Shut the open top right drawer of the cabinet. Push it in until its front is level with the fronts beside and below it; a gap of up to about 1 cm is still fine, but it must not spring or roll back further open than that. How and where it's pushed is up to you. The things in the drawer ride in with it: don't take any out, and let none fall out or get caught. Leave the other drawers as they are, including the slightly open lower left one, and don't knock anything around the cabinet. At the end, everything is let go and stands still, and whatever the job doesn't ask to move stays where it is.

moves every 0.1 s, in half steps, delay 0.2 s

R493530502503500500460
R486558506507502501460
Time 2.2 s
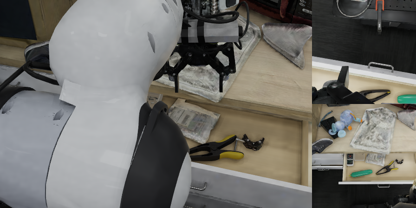C546 R524647401508595471401511511088e483573307

R483568506507502501460
R476580505510504501460
R472584504513506501460
R468590506514506502460
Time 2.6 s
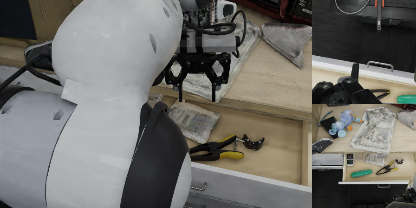C546 R524654402508596472401511510061e483573307

R472566501513506501460
R470566503513506501464
R469568504513506501474
R465580506516506501483
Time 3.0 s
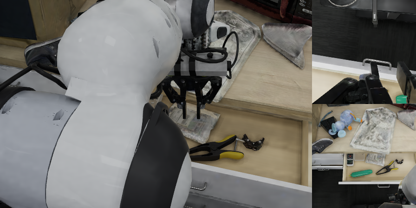C546 R522666402507597475401510512027e483574307

R469560501513504501493
R469564501513504501500
R468568506513506501500
R465580506514506502500
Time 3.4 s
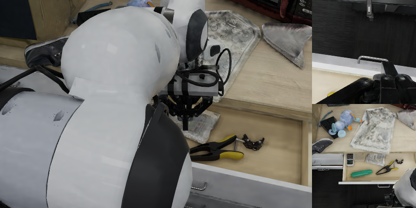C546 R519677403507598479401509513001e483574307

R471560506511506502500
R471566506510506501500
R469572510511506502500
R467586513513506501500
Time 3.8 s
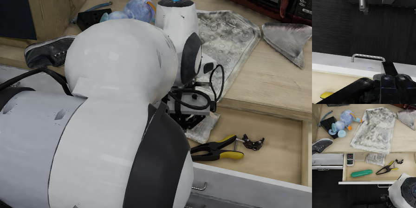C546 R516687403506599484401508515001e483573307

R471566508509506502500
R471570508509506502500
R472574513509506502500
R470586516511506502500
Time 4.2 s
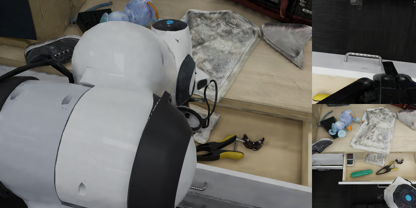C546 R513698404506599489402507517001e484573310

R474566511507506501500
R472572510507506501500
R472576515509506502500
R471586517511506502500
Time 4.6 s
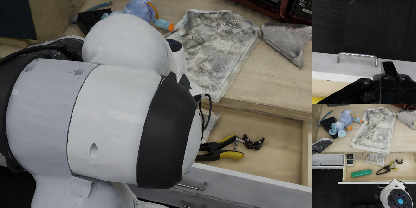C546 R510710405505600494402506519001e486571318

R475568512507504501500
R475574512506504503500
R475578518507504501500
R475590521510506501500
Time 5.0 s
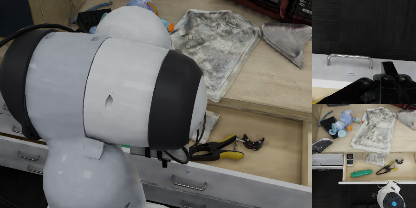C546 R507720407504600499402505520001e488571329

R481572515507504501500
R482578516506504503500
R487580523507504501500
R490584529510506501500
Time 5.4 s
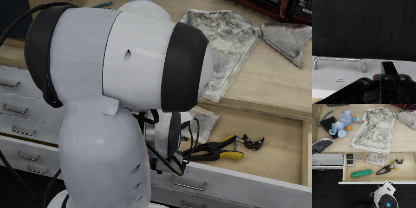C546 R503731409504600503402503521001e491573344

R496572526507506501500
R498568528504504501500
R500558533503504500500
R502550537504502498500
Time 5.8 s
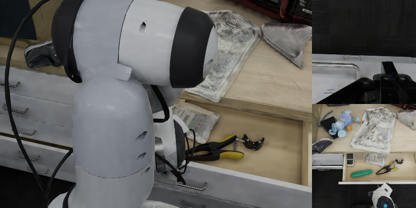C546 R502741410503600507403501523001e494578359

R503542532504502498500
R504536528
R504530525504504498500
R504524522504504498500
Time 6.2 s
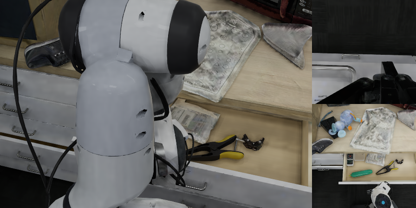C546 R501747414503600509403501523001e493583370

R505522521
R504520520
R504520520504504498500
R504514517
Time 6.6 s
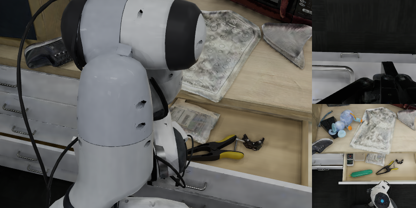C546 R501751416503599510403500524001e493587375

R503510514
R503506511
R505502510
R505500510
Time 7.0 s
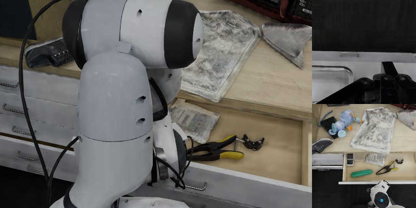C546 R501753417503599511403500524001e492589378

R503500508
R502500507
R502500504
hold
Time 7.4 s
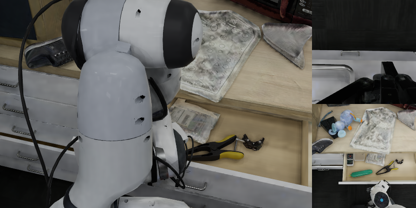C546 R502753417503599511403500524001e492589378

hold
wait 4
R505504524506500500500
R512506549510500498500
R519510574514500497500
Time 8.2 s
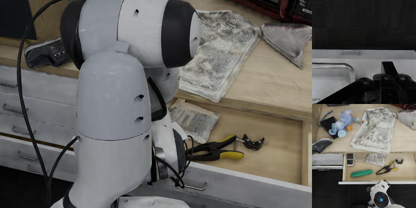C546 R502753418504599512403500525001e491589379

R525516588515498495500
R524518590515498495500
R529516605518498495500
R532514616520498493500
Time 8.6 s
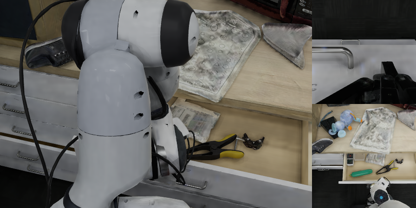C546 R503753425504598517403500526001e491591381

R532514613520498493500
R532516613520498493500
R530518609518496492500
R529518602517496494500
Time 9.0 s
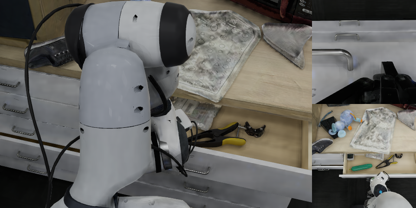C546 R507755440507596526404499527001e490597387

R529518602517496494500
R530518603518496492500
R530518601518496492500
R530518603518496492500
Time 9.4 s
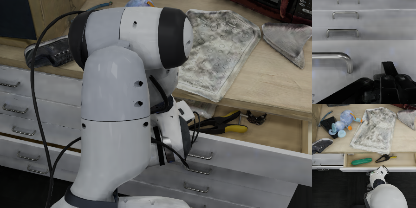C546 R511757454509593534404499527001e490604392

R532518605518496492500
R530516601518496492500
R523514578514496494500
R523512567511494494500
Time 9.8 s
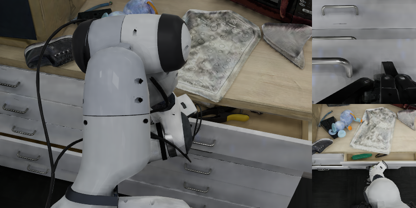C546 R514758467511590542404499528001e490611397

R520510556508494494500
R521508549508496494500
R520506543507496495500
R519506539507496495500e516524509
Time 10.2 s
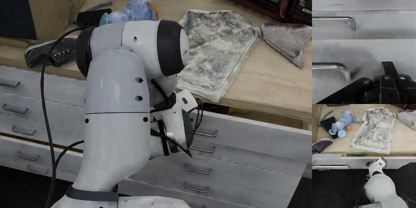C546 R516760476512587547404499527001e490616400

R519506536507496495500
R517504532506496497500
R514504529506496497500
R514504529504496498500
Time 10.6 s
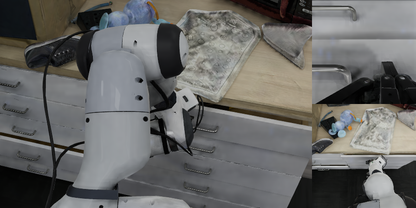C546 R518760481514586550404500527001e489619401

R513504528
R511502521
R509502517
R509502511
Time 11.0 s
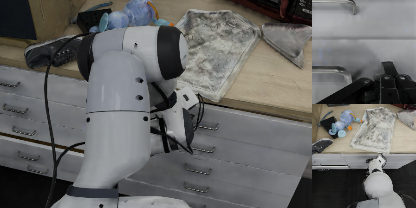C546 R519761484514585551404500527001e490621402

R507502507
R507502507
R507502507
R507500507
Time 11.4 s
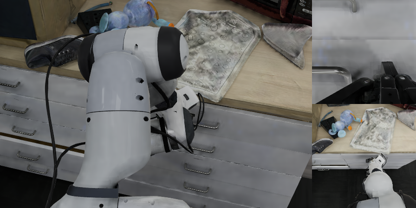C546 R519761485514584552404500527001e490621402

R506500505
R504500504
hold
hold
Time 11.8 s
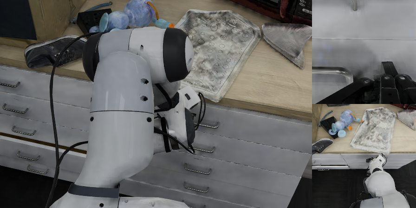C546 R519761485513584552403500525001e492621402

hold
R493490475
R486480447497502500500
R481476431494502500500
R470444399490500502540
R462412376486500503540
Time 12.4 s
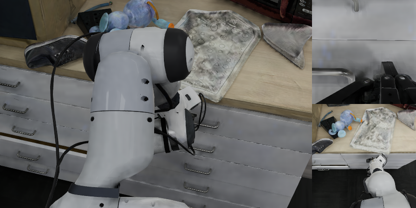C546 R520761484514584552403500526001e492620402

R468416392487500502540
R471386395486500503540
R471366398483500504540
R476390413486498503540
